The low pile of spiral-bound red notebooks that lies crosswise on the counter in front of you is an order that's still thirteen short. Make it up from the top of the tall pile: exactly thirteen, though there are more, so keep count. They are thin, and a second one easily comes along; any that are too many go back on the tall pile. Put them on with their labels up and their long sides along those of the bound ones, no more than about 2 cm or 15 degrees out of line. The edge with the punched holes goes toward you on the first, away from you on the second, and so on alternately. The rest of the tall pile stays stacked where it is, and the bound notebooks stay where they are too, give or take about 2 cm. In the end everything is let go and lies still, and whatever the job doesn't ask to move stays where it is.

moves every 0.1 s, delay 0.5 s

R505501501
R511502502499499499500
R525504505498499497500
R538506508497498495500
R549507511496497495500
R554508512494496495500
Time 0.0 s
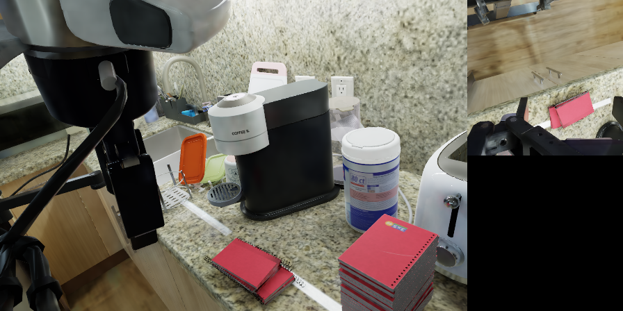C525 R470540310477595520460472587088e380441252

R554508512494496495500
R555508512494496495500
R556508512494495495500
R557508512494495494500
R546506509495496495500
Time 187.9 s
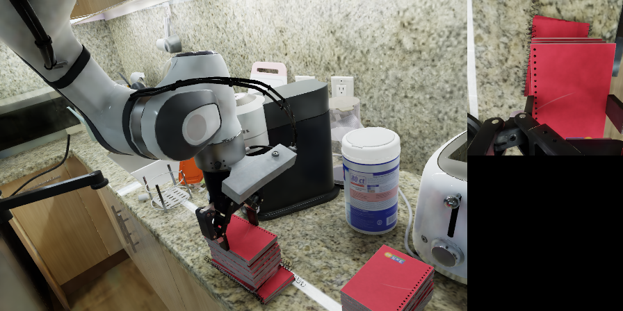C525 R487600365500600500426500432076e434456296

R500498499
hold
hold
hold
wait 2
R499499500500500501514
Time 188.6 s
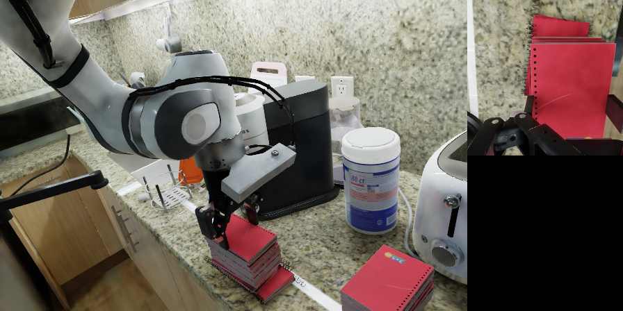C525 R487599365500600500427500432076e434456296

R499497500500500501512
R501493499500505500512
R502490498500510500506
R506488495499517501500
R509486492499523501500
R515487487499526502500
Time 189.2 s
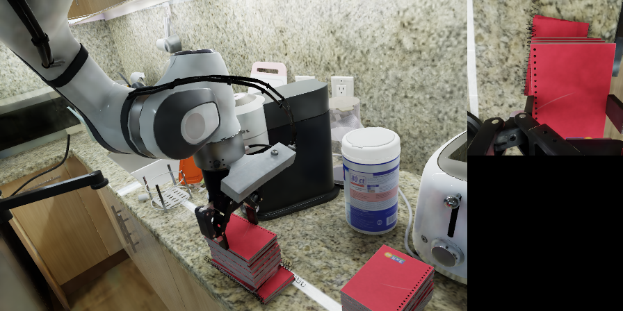C525 R487599365500600500427500432076e434456296

R520489485499528502500
R525493482499529502500
R530496482499529502500
R534498481498529502500
R538499481498529502500
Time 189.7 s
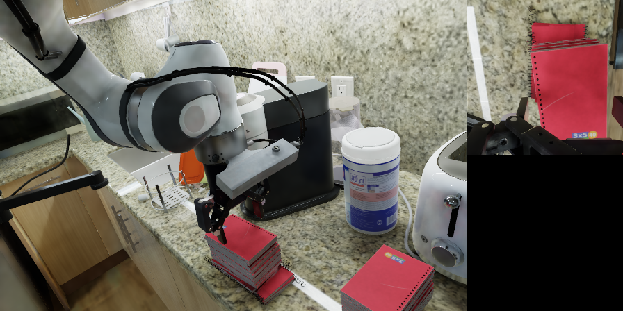C525 R490596364501600501418501443087e433454295

R541501481499529502500
R543503482499529503500
R532506489499521503500
R533508490499521503500
R535509489500522503500
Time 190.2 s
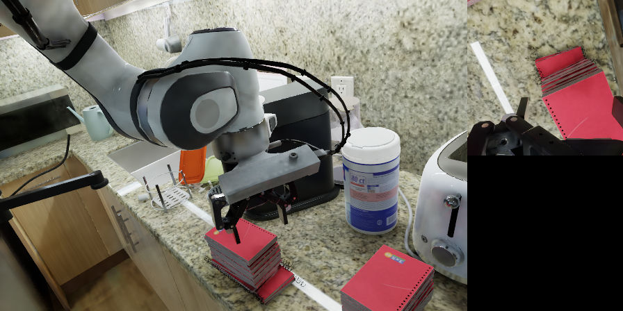C525 R498593357501600501404502470087e432453293

R529509493500518503500
R534508490499520503500
R537508488499523503500
R530508493499518503500
R533509491500520503500
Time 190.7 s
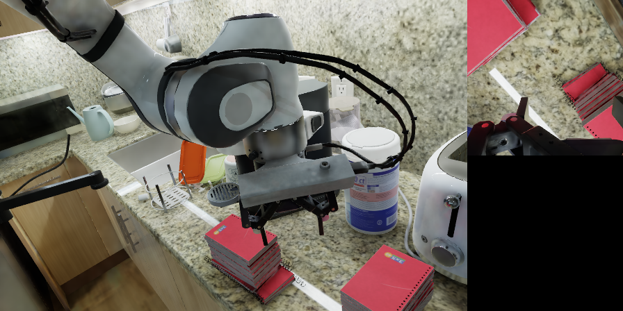C525 R512591347502600500400502502087e435455291

R535511489500522503500
R538514487499526503500
R538516487499526503500
R530516492499520503500
R526517496499519503500
